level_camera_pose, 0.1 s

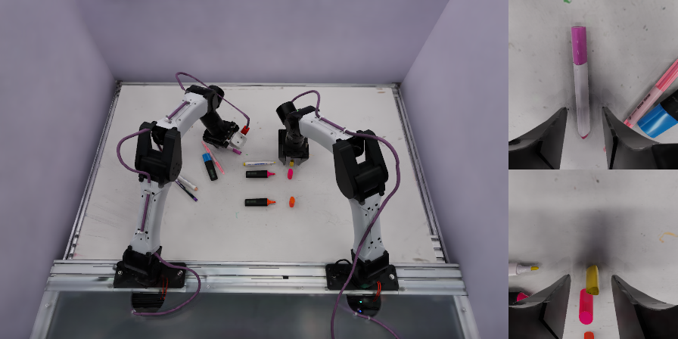R 128 928 537, 1 98 20, 100 -1 -1, 45. L -117 927 613, 35 93 -8, -49 11 -86, 36. Camera 954, 0 88 48, 100 0 0
R532732384501598520600499499045 L471732403535593492451511414036

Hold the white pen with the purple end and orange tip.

R532732384501598520600499499046 L471733404535593494452512413036
